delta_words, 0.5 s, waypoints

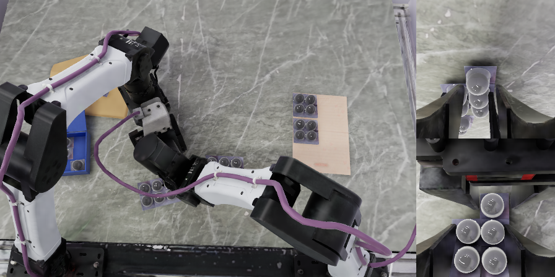R -116 801 280, -39 51 77, 89 0 45, 50. L -120 796 321, 1 100 1, 89 -2 46, 33. Camera 833, 1 94 33, 100 -1 0

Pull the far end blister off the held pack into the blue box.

R tipaway 0 close 5 L down 10 near 3 tipnear 1 cw 1 tipleft 1 close 1
